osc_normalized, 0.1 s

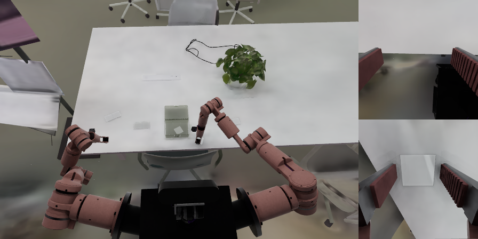R 437 -126 21, -1 0 -100, 95 -32 -1, 57. L 385 453 140, 27 2 -96, 2 -100 -2, 81. Camera -112 32 1236, 49 -3 -87, -5 -100 1

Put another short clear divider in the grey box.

[0.005, -0.001, 0.005, 0.000, 0.000, 0.000, -0.40, 0.000, 0.000, 0.000, 0.000, 0.000, 0.000, -1.00]
